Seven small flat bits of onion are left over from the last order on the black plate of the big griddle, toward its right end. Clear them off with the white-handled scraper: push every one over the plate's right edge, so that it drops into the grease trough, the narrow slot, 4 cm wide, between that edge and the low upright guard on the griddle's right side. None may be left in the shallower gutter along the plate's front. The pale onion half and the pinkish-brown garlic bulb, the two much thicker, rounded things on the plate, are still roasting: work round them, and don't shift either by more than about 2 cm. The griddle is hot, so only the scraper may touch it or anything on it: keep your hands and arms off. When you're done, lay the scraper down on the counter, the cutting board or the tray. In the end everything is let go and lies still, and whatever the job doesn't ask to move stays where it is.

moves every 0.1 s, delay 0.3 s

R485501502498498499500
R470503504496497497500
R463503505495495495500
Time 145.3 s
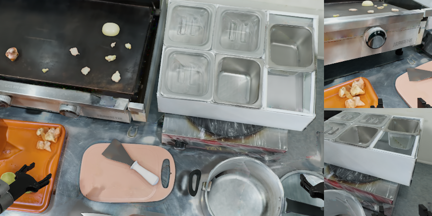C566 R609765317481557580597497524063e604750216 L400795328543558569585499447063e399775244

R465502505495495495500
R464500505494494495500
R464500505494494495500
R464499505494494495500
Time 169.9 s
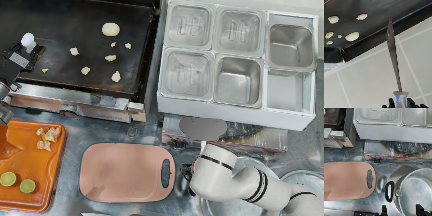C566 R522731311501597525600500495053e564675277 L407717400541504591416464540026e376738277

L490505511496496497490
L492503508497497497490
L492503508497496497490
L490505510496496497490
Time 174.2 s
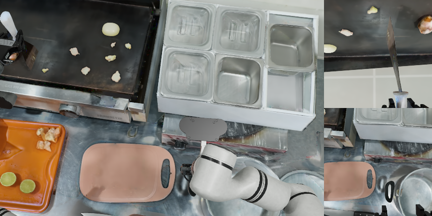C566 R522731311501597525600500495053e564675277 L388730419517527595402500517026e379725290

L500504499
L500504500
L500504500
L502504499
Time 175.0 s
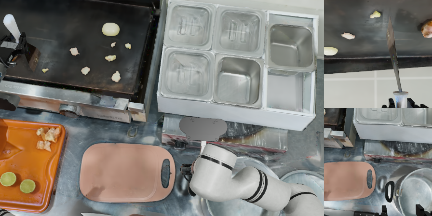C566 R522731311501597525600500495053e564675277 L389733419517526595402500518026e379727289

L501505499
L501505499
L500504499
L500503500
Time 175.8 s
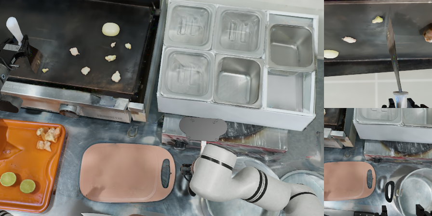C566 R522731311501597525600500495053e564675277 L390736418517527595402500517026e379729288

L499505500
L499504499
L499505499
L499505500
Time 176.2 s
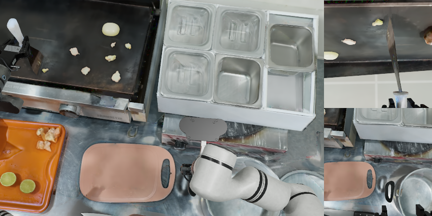C566 R522731311501597525600500495053e564675277 L390738419517527595402500517025e379729288

L500504500
L500505500
L499506499
L499507499
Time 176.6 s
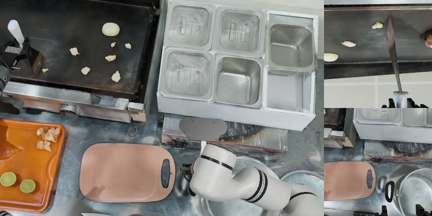C566 R522731311501597525600500495053e564675277 L390739419517526595402500517025e379730288

L500500500500500500490
hold
hold
hold
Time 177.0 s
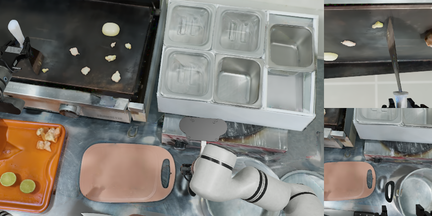C566 R522731311501597525600500495053e564675277 L390739419517525595402500517025e379731287

L506501500
L512501499
L514502499499501501490
L512502498
L513501498
L515501497
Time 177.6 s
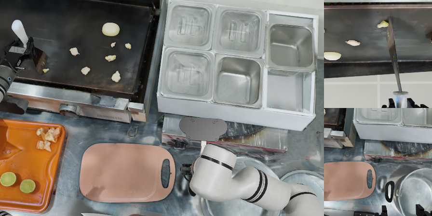C566 R522731311501597525600500495053e564675277 L394739419517526595402501518026e378730287

L512501497500501501490
L513501497
L507502498
L508501498
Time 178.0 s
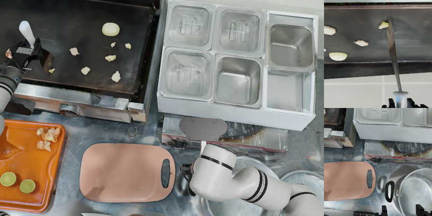C566 R522731311501597525600500495053e564675277 L400739418518526595402500519026e378727286

L510501498
L514501498
L515501498
L515502497
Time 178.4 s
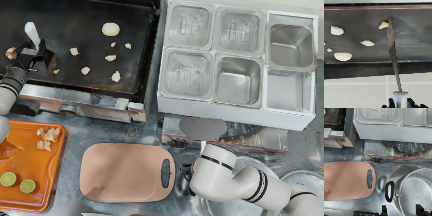C566 R522731311501597525600500495053e564675277 L403739417518526595402501518026e378726286

L515502497
L511501498
L512502498
L513502498
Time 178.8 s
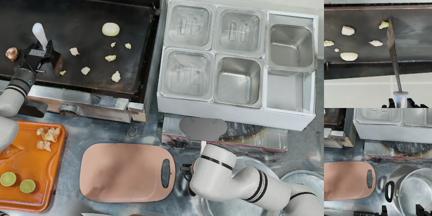C566 R522731311501597525600500495053e564675277 L409739416518526595402501518026e378726286

L516502497
L515502497
L515502497
L516502498
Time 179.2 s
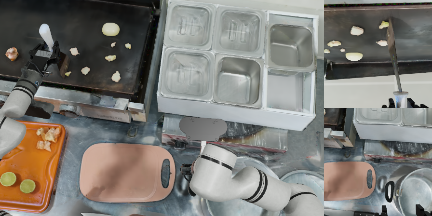C566 R522731311501597525600500495053e564675277 L415739415518526595402500519026e379728288

L512502498
L512502498
L513502498499499500490
L516502497
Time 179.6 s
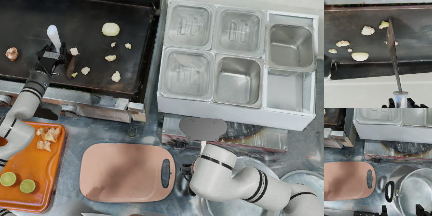C566 R522731311501597525600500495053e564675277 L420739414518526595402500519026e380730290

L516502497499499500490
L515502497500498500490e508511511
L516502497
L512502498
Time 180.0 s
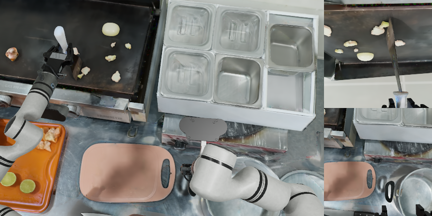C566 R522731311501597525600500495053e564675277 L425739413516526595401500517026e382733292

L512502499499499500490
L514502498
L518502498
L516502498500499500490
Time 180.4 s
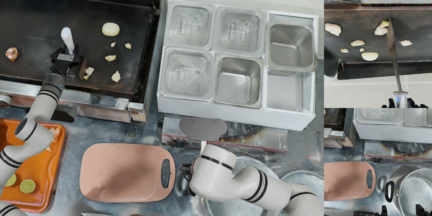C566 R522731311501597525600500495053e564675277 L430739412515526595401500515026e384735295

L516502498
L517502498
L512502498
L513502498499499500490
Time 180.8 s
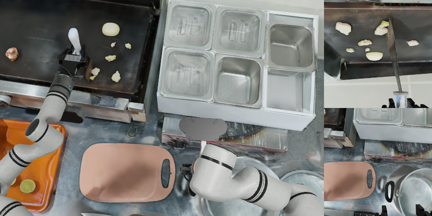C566 R522731311501597525600500495053e564675277 L435739411513526596401500514026e387736299

L514502498
L518502498
L517502498
L517502498
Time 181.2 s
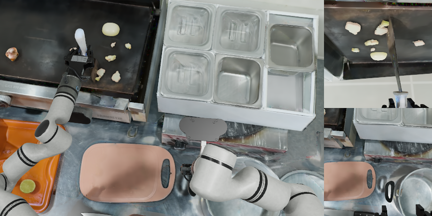C566 R522731311501597525600500495053e564675277 L441739410512526596401500512026e391737303

L517502498
L513502499
L513502499
L514502498
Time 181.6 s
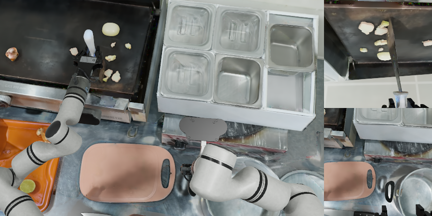C566 R522731311501597525600500495053e564675277 L447739410512526596401500512026e395738307

L517502498
L517502498
L517502498
L516502498500502500490
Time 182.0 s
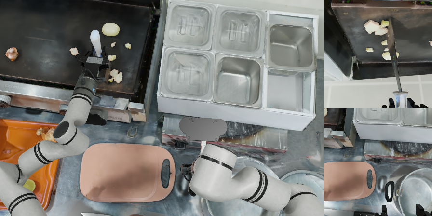C566 R522731311501597525600500495053e564675277 L451739409512526596401500512026e398738309

L513502498
L513502498
L516502498
L518502498499502500490
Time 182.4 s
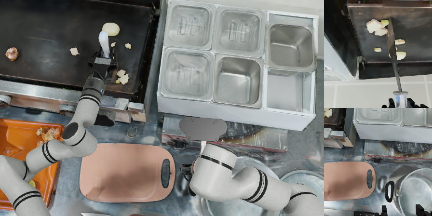C566 R522731311501597525600500495053e564675277 L457739409513526596401500514026e402738312

L516502498
L515502498
L516502498500502500490e506494505
L513502499e503493503
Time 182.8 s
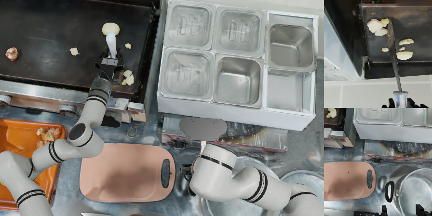C566 R522731311501597525600500495053e564675277 L463739408514526595401500515026e405738314

L512502499
L514502498
L517502497
L516503497
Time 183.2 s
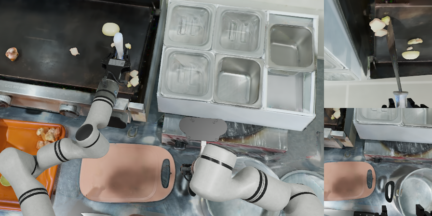C566 R522731311501597525600500495053e564675277 L468739407516526595401500516026e408737316

L512503498
L511501498e505491504
L513500498e507488505
L511497499
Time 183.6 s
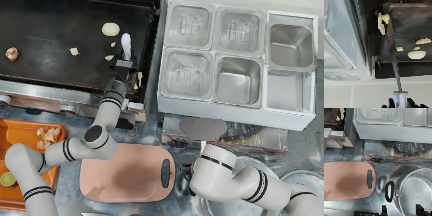C566 R522731311501597525600500495053e564675277 L474739406516526595401500517026e413736318

L511495499
L512496498
L496481502
L476468508e480475494
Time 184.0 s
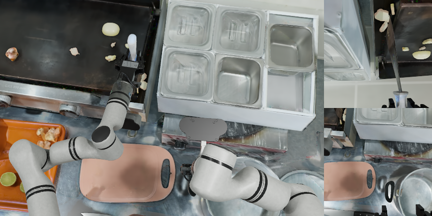C566 R522731311501597525600500495053e564675277 L478739406516526595401500517026e415733320

L460462514e471473490
L458468514
L468479511500498499490
L480488507
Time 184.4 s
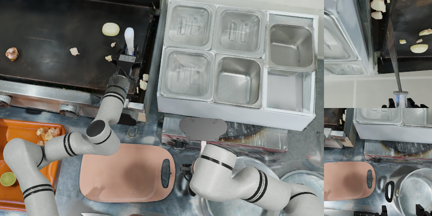C566 R522731311501597525600500495053e564675277 L474731407516527595401500517026e413728319

L489493504
L487492504
L487491504
L487491505
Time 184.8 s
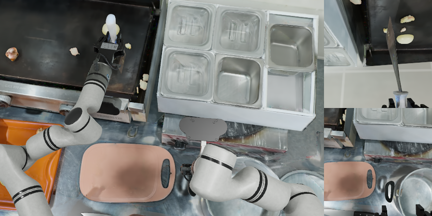C566 R522731311501597525600500495053e564675277 L463723411515527595401500516025e405722316

L487491505
L491495503
L491497503
L488499504
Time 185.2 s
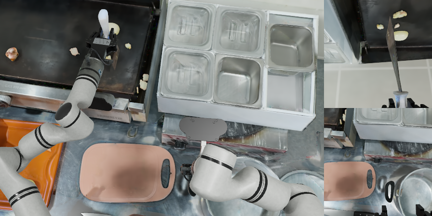C566 R522731311501597525600500495053e564675277 L458720413515527595401500516026e403721314

L484499505500499500490
L485499505
L486498505
L485498505
